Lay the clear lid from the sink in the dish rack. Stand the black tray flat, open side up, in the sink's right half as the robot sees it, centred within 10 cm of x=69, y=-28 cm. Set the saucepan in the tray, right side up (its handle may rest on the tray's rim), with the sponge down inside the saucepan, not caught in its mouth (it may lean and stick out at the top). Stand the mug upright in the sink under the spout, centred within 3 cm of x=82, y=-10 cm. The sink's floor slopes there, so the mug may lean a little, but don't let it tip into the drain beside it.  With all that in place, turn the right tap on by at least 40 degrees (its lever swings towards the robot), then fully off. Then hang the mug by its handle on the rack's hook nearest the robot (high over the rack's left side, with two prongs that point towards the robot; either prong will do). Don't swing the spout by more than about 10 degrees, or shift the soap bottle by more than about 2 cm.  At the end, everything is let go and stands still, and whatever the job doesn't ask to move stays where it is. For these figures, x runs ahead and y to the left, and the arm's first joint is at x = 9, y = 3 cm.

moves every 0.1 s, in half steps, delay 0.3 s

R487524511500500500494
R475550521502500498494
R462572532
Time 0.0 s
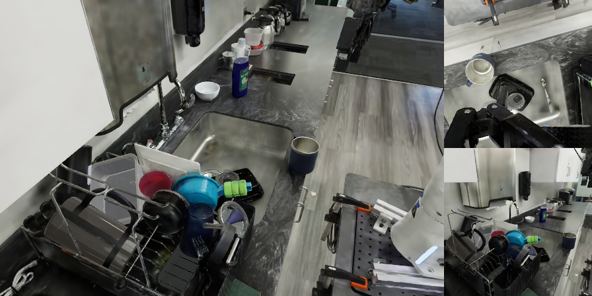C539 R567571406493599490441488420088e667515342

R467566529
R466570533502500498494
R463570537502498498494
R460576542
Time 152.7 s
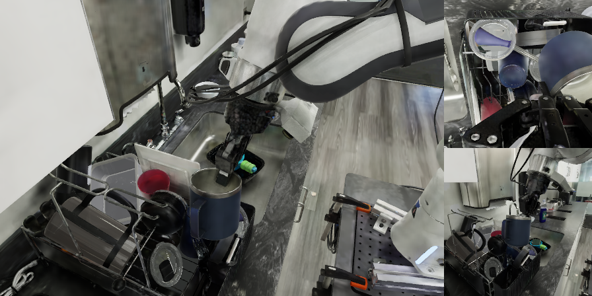C539 R499600348472595486464476410007e628512321

R455454482493504513493
R463460483493504511493
R476474488494502507494
R489486493
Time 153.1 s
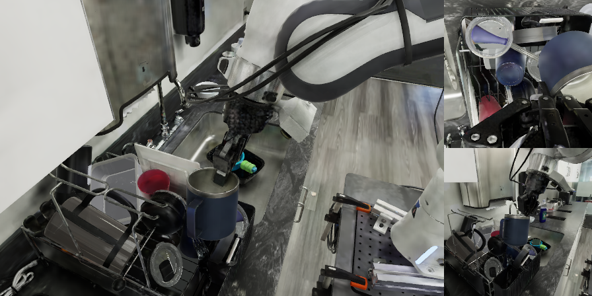C539 R496598347469594485464474410007e628511321

R498496500
hold
R503502503
R504502501
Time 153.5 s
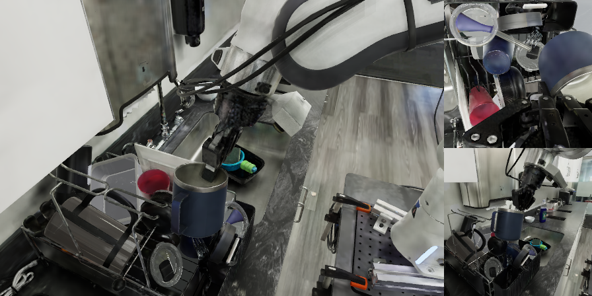C539 R493594345466593483464471412007e627511323

R504502501
R504502501
R503502503
R503502503
R503502505
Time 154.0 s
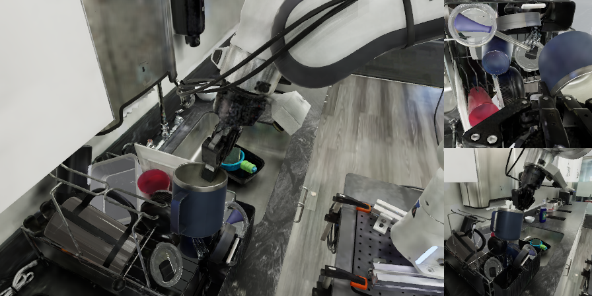C539 R493594345466593483464470412007e627510324

R503502505
R485506511502498502493
R468508515503494505494
R451514520503490505494
R439518523501486504493
R431518524497488503494
R427514525493490503494
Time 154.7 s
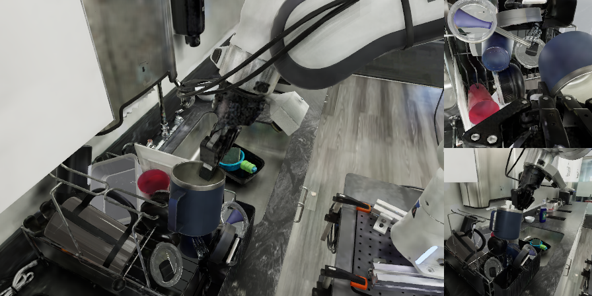C539 R490595346464592484465471411007e625510325

R431518515482490506493
R438524504473490510494
R446532492462492516494
R453536481453492518494
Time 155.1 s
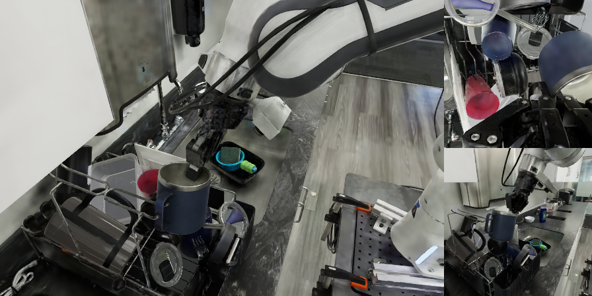C539 R484598350463591483467470411007e619507331

R460540477452494520494
R468540477457494517494
R472534477464494516493
R478520481473494510494
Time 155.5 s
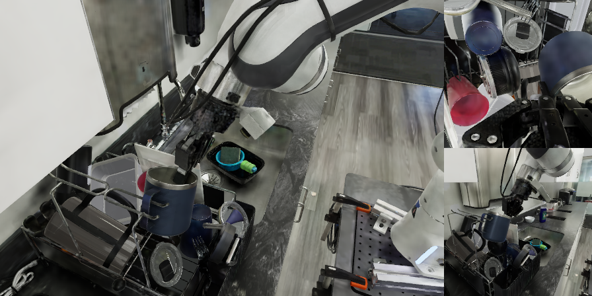C539 R477603350456583466471451418007e612504347

R480514481477494509494
R480508479481496510494
R480506481481496512494
R480506481481496512494
